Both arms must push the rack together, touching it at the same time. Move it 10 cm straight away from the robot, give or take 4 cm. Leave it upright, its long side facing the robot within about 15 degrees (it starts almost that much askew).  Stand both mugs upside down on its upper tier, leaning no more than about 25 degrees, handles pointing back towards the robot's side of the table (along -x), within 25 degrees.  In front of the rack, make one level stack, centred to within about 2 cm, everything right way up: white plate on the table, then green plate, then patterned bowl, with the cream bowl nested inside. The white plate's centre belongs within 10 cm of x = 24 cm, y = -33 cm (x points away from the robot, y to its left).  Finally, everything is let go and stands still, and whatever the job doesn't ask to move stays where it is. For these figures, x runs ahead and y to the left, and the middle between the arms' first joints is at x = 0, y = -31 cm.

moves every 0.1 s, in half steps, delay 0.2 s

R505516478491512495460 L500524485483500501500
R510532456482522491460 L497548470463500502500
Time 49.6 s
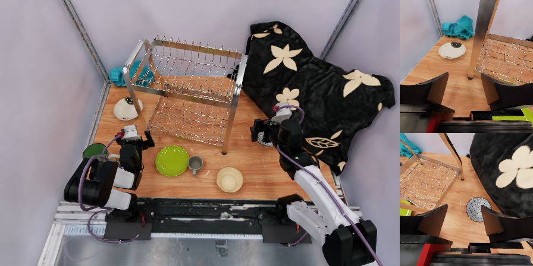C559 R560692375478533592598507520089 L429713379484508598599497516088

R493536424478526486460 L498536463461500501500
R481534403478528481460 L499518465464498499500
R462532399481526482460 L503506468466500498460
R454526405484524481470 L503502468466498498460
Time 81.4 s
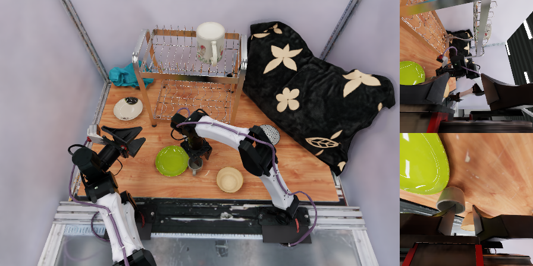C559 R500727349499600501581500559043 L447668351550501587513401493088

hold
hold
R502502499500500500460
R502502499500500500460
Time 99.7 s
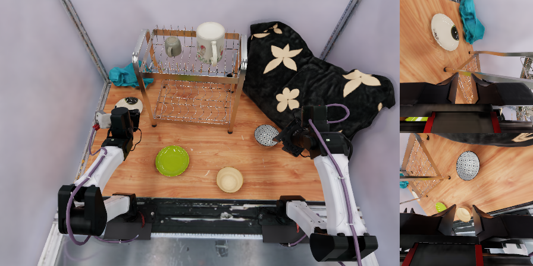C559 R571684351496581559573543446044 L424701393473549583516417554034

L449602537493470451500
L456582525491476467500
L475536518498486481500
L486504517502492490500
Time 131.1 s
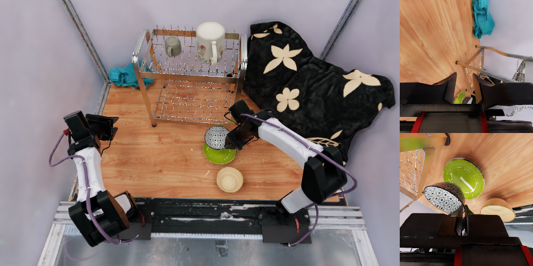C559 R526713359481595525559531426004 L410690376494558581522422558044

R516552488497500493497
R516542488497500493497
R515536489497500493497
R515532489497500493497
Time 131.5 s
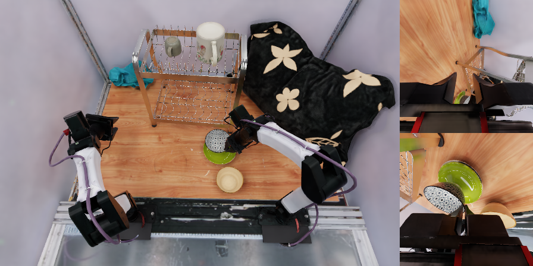C559 R526717359481595525559532426004 L410690376494558581522422558044

R515530489497500493497
R516530488496500491497
R517530485494500492497
R516526486494500492497
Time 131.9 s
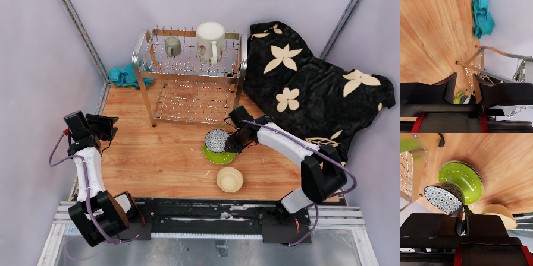C559 R526718359480595526559533426004 L410690376494558581522422558044

R510518493497500495497
R505510497
R504506498
hold
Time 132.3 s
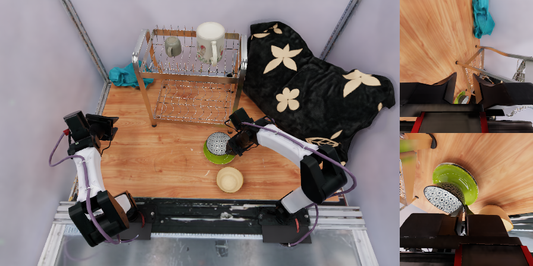C559 R528721357483596524560530426004 L410690376494558581522422558044

hold
hold
R498500501498500501533
R500500500498500501533
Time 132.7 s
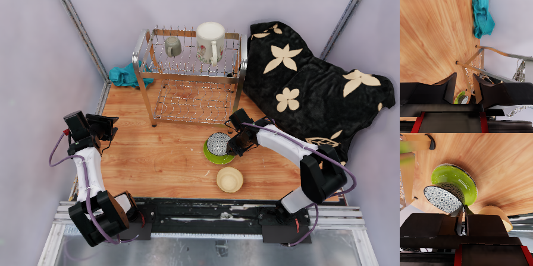C559 R528721357484596524560529426004 L410690376494558581522422558044

R499500498497500499528
R502502495
R502502495
R502500495
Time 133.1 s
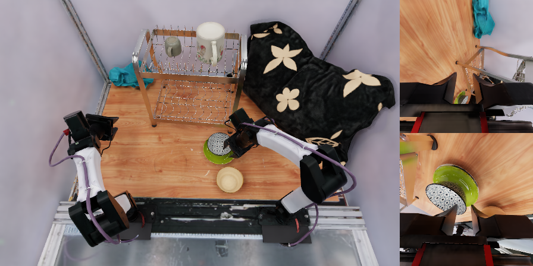C559 R527721358483595525560530426036 L410690376494558581522422558044

R502500495
R514480478493498494500
R525462460487498491500
R532430445490484492500
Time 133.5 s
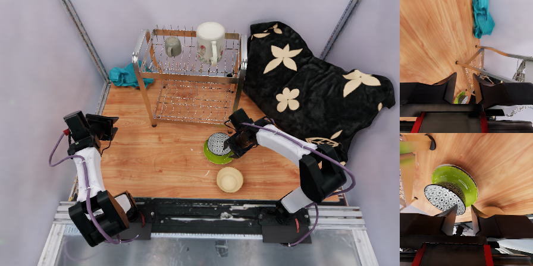C559 R528722357484596524561528426036 L410690376494558581522422558044

R533400438496472495500
R545416402497436499508
R560446368495406498508
R573484347490396493506
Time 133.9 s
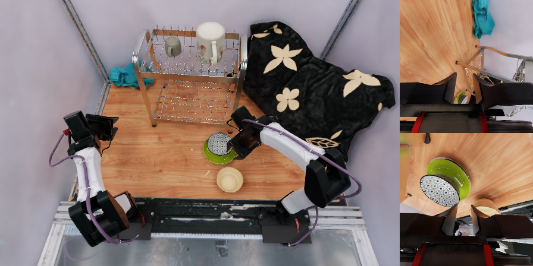C559 R532711350485597520569525432038 L410690376494558581522422558044

R579510342487398491500
R563516374487424491500
R542512406491448495500
R522510443492470497500
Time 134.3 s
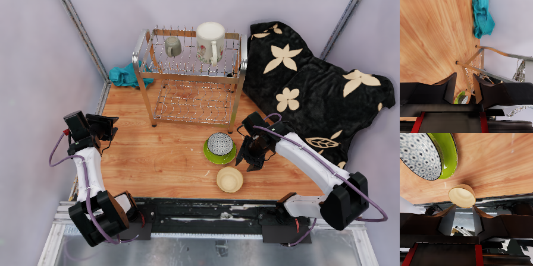C559 R541708331480597510592522469044 L410690376494558581522422558044

R514510465493484499500
R510510478493492499500
R508510483495496498500
R506510484495496498500
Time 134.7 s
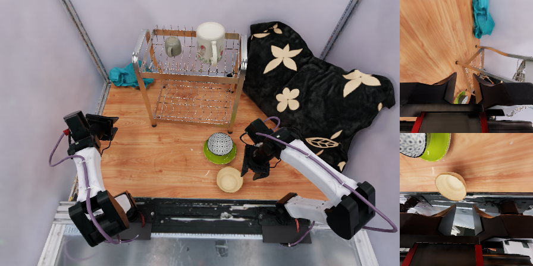C559 R544707325479598507596522480044 L410690376494558581522422558044

R506510484495498498500
R505508487
R503504492
hold
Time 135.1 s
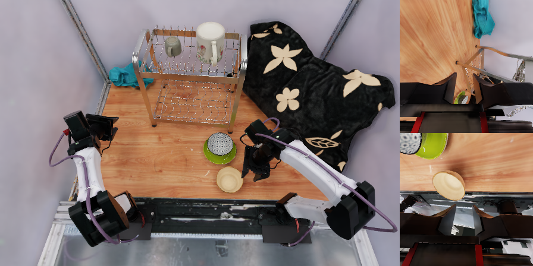C559 R544709324480598505596520480044 L410690376494558581522422558044

hold
hold
hold
hold
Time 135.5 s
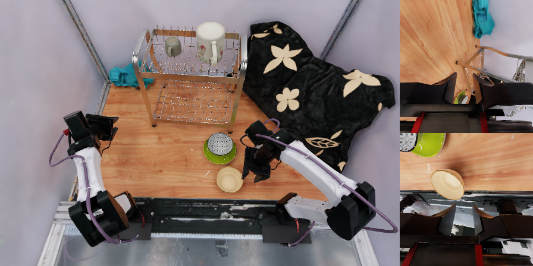C559 R544709323480598505596520481044 L410690376494558581522422558044

R490514507503502503500
R479528512507502506500
R475544512507502506500
R471548518508504507500
R471546522508506507500
R473546522507506506500
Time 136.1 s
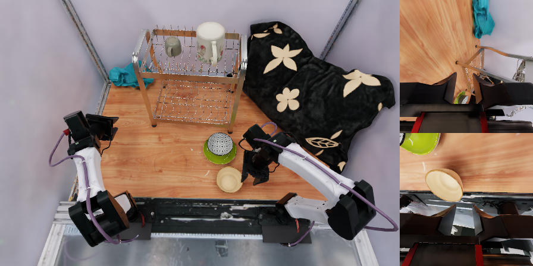C559 R544715322480598503596520482044 L410690376494558581522422558044

R477544517503504503500
R485542509503504501500
R488528512
R489514514503504503500
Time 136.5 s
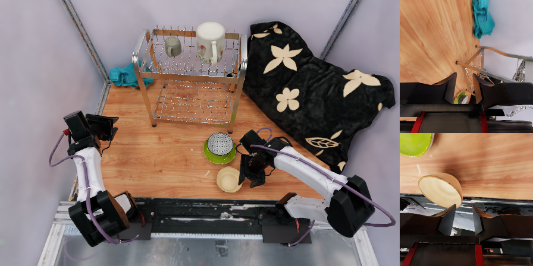C559 R542722321481598503596520482044 L410690376494558581522422558044

R488504517505504502500
R488502517503504503500
R490502516503504503500
R491502513503506503500
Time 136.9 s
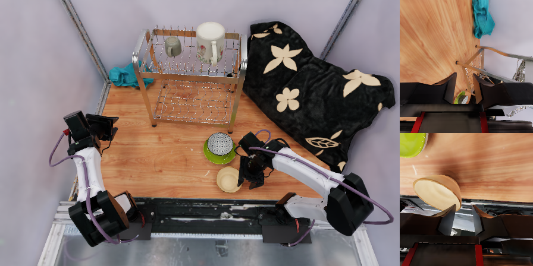C559 R542724321480598503596520483044 L410690376494558581522422558044

R492500512503504501500
R493498510
R496500506
R498498505
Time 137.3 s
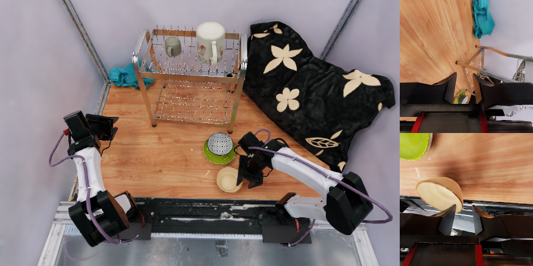C559 R541724322480598503596520481044 L410690376494558581522422558044

R497496503
R499496503
R499496503
R499496503
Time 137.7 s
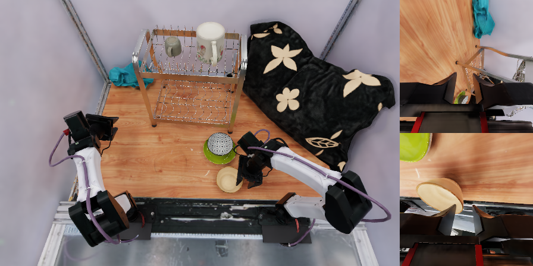C559 R541724323480598503596520481044 L410690376494558581522422558044

R499496503
R499496503
R499496503
R499496503
R499496503
R499496503
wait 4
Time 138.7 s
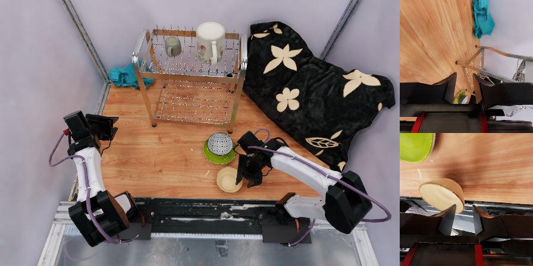C559 R540724323479598504596521481044 L410690376494558581522422558044

R502500499500500500460
R502500499500500500460
R502500499500500500469
R505504496
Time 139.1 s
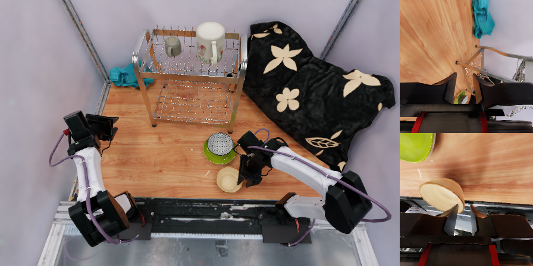C559 R540723323479598504596522481005 L410690376494558581522422558044

R505504496
R505504496
R505504496
R515480484493504494497
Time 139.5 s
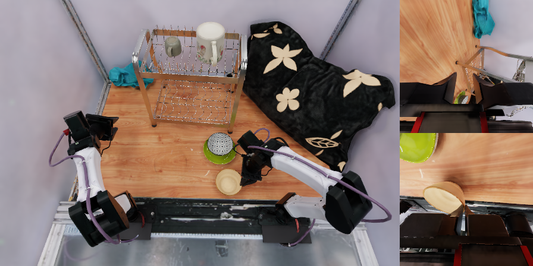C559 R540723323479598505596522481005 L410690376494558581522422558044

R522458472486504489497
R513412494489518490497
R492372526493530494497
R458356586501550502497
R440366623503564505497
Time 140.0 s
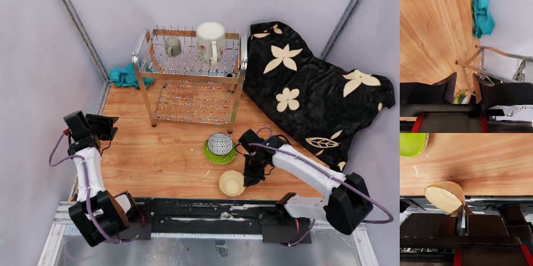C559 R542714323484599503596516477004 L410690376494558581522422558044

R439418649501572506497
R440460660503574507497
R458494628501558506497
R468508598501542506497
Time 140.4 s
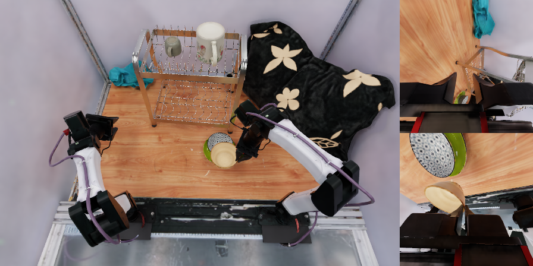C559 R532698344484598511585519450004 L410690376494558581522422558044

R478502561503524507497
R481490540508514507497
R482484528509508509497
R483482525509506509497
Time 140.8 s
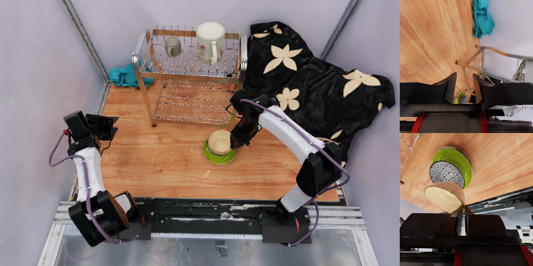C559 R531701354488599509576515437004 L410690376494558581522422558044

R483484525509506509497
R482484524509504509497
R483486521509504509497
R489492514505502506497
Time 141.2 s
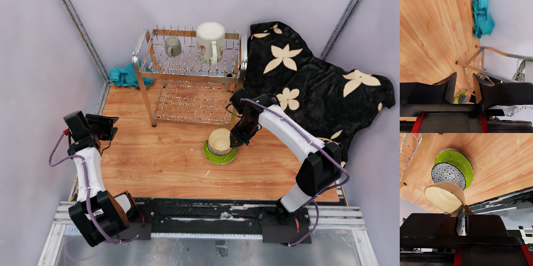C559 R530700355487598512575517436004 L410690376494558581522422558044

R493496508
R496498502
hold
hold
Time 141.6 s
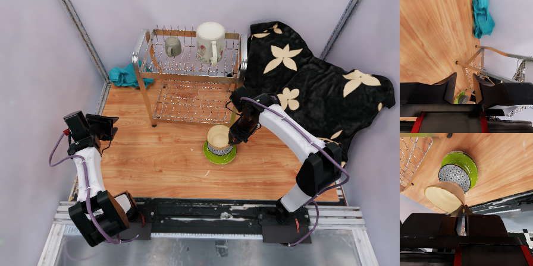C559 R528699357485598515574521436004 L410690376494558581522422558044

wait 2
R500512515508498507497
R504522531515496513497
R510538531514498511497
R517546517512498508497
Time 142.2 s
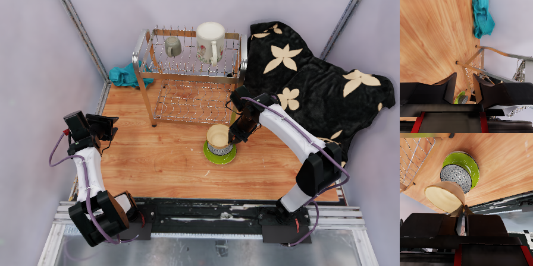C559 R528699359482597517572524436004 L410690376494558581522422558044

R510542502509496505497
R505536496508496503497
R500536496506494504497
R500538496505494502497
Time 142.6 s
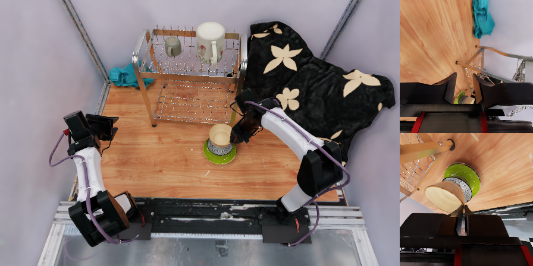C559 R530707362481596519571527435004 L410690376494558581522422558044

R503540488503494501497
R507542481499494498497
R508532483
R508520488
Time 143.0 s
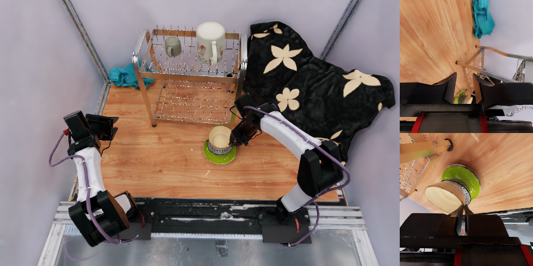C559 R530712362480596519571528435004 L410690376494558581522422558044

R507512490
R507512490
R508512490
R508512490
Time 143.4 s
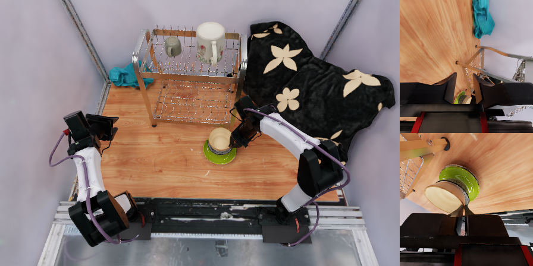C559 R530713361480596519571528435004 L410690376494558581522422558044

R507508490
R506502493
R503498497
R501496497
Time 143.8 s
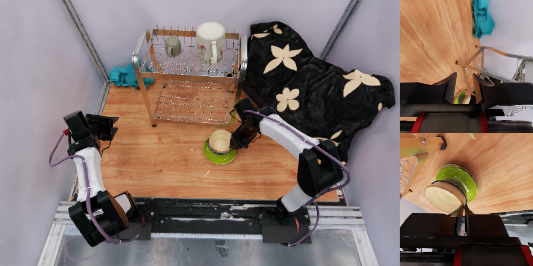C559 R531715360480596518572527436004 L410690376494558581522422558044

hold
hold
hold
hold
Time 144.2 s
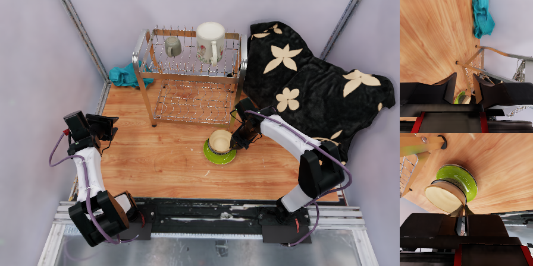C559 R531715360480596519572528437004 L410690376494558581522422558044

R500500500500500500533
R500500500500500500533
R499500498500500500528
R501504497
R502506495
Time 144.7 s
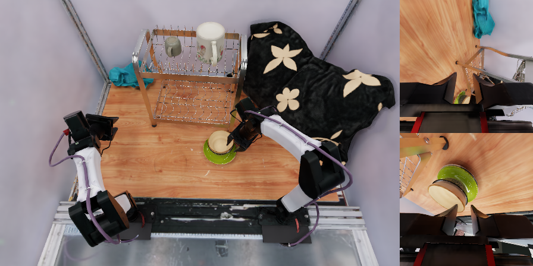C559 R531714361479596520572529437036 L410690376494558581522422558044

R502506495
R502506495
R513490481491500495500
R523474465485500491500
R534442454485496491500
R536410455489494494500
R563388460495492498500
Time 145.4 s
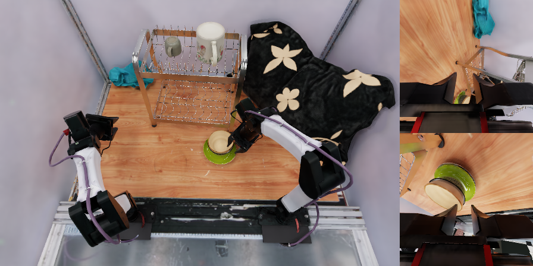C559 R533713357482597515573523436036 L410690376494558581522422558044

R592386455496490500500
R613400459494494501500
R616410460494494501500
R588428475498498501500
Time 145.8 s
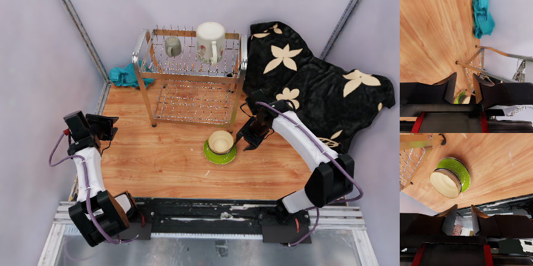C559 R543697354481597518574526438036 L410690376494558581522422558044

R563444488501502502500
R533466491
R512478492
R503486492
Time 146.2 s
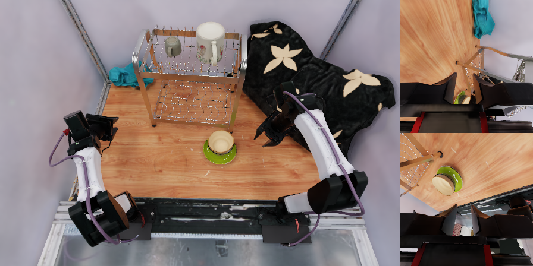C559 R556688353482596520572527436036 L410690376494558581522422558044

R499486494
R500486496
R501486497
R500488500
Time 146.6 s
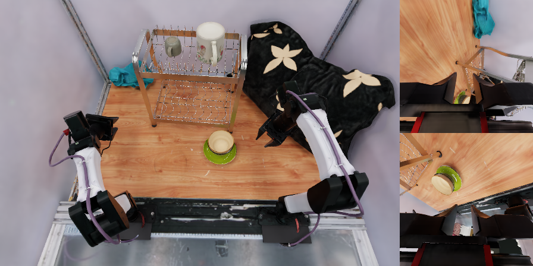C559 R556688353482597519572526436036 L410690376494558581522422558044

R499492498
hold
hold
hold
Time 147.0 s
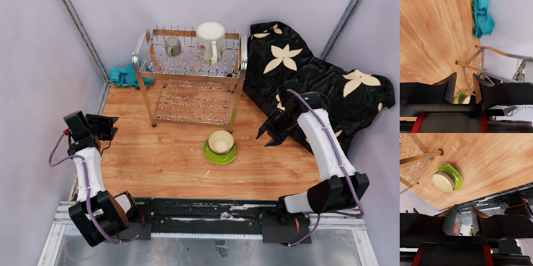C559 R556686352481596519573527437036 L410690376494558581522422558044

hold
hold
hold
hold
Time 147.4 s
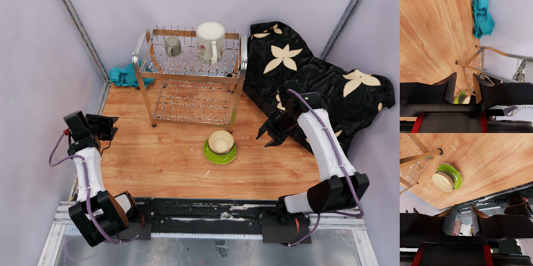C559 R556686352481596519573527437036 L410690376494558581522422558044

hold
hold
hold
hold
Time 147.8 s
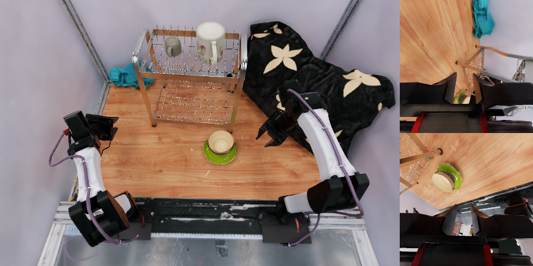C559 R556686352481596519573527437036 L410690376494558581522422558044

hold
hold
hold
hold
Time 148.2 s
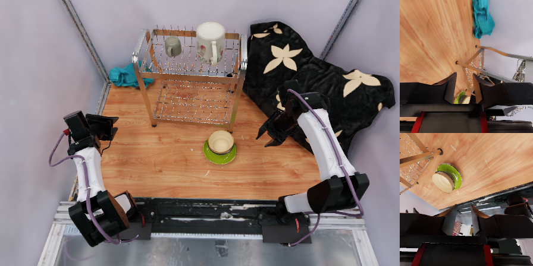C559 R556686352481596519573527437036 L410690376494558581522422558044

done
